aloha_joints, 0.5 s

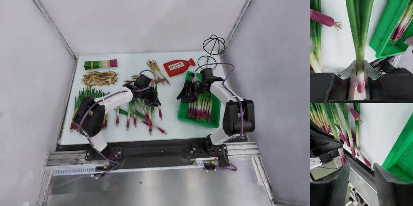R joints 4 89 59 -40 -46 22, 276 -154 130, 18 73 -65, -8 -65 -75, 42. L joints -40 100 69 -27 20 -56, 261 -20 107, 17 -58 -80, 12 -79 60, 13. Camera -169 13 963, 45 -1 -89, -5 -100 -1
[-0.697, 1.752, 1.199, -0.464, 0.343, -0.972, 0.15, 0.067, 1.552, 1.023, -0.705, -0.802, 0.382, 0.49]

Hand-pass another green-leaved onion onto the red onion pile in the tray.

[-0.583, 1.836, 1.084, 0.041, 0.723, -1.000, 0.13, 0.168, 1.543, 0.874, -0.263, -1.013, 0.651, 0.49]
